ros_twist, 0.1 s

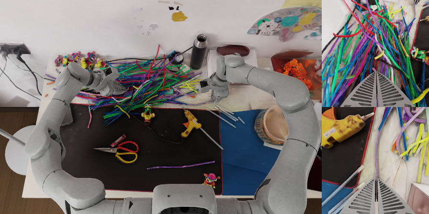R 552 -203 9, -1 0 -100, 98 18 0, 3. L 601 235 30, 21 -49 -84, -92 -39 0, 0. Camera -15 40 1256, 39 1 -92, 0 -100 -1

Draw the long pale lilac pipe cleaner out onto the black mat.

right_twist: {linear: {x: -0.005, y: -0.013, z: 0.002}, angular: {x: 0.00, y: 0.00, z: 0.00}}
right_gripper: {position: 0.000}
left_twist: {linear: {x: 0.000, y: 0.000, z: 0.000}, angular: {x: 0.00, y: 0.00, z: 0.00}}
left_gripper: {position: 0.000}
